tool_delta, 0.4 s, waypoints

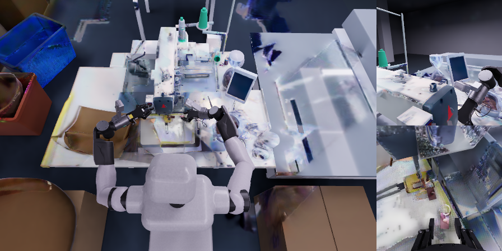R -10 1177 671, -71 64 29, 37 -1 93, 34. L -193 977 608, 82 9 57, 57 0 -82, 19. Camera 1208, 1 89 45, 100 -1 0

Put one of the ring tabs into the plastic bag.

R494500514500500500495 L500500500500500500501
